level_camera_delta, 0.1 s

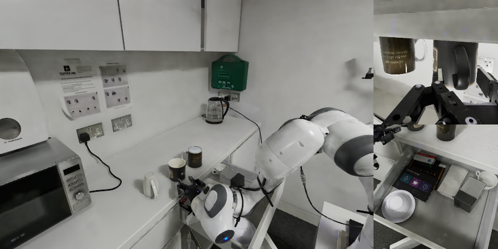R -19 564 725, -40 5 92, -92 1 -40, 50. Camera 612, -1 36 93, 100 2 0

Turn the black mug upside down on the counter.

R484501524509499505496
